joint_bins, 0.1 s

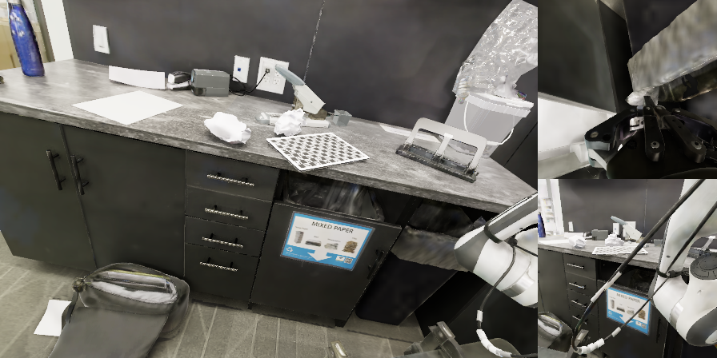R joints -54 57 5 -118 5 225 10, 432 -525 -135, 46 -59 -66, 87 44 21, 0. Camera 32 367 358, 82 -24 -52, -18 -97 18

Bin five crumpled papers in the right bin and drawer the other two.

120 119 125 126 119 107 124 0
